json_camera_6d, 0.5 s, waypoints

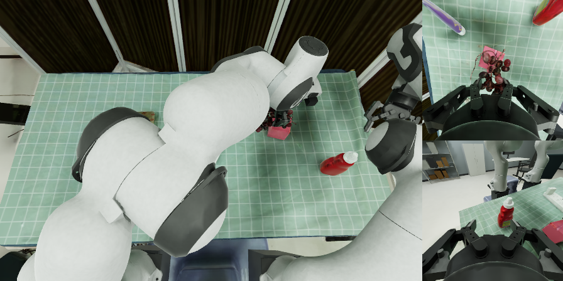R 561 -14 752, -40 90 19, -89 -43 17, 85. L 225 -87 813, -2 39 92, 12 92 -38, 50. Camera 852, 2 -38 -92
{"right": {"position": [0.561, -0.014, 0.752], "rotation": [-0.231, 0.105, -0.967, -0.889, -0.427, 0.165], "gripper": 0.085}, "left": {"position": [0.225, -0.087, 0.813], "rotation": [0.993, -0.103, 0.061, 0.119, 0.916, -0.382], "gripper": 0.050}}

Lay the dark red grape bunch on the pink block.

{"right": {"position": [0.561, -0.014, 0.752], "rotation": [-0.231, 0.105, -0.967, -0.889, -0.427, 0.165], "gripper": 0.085}, "left": {"position": [0.277, -0.090, 0.832], "rotation": [0.993, -0.102, 0.064, 0.119, 0.916, -0.382], "gripper": 0.012}}
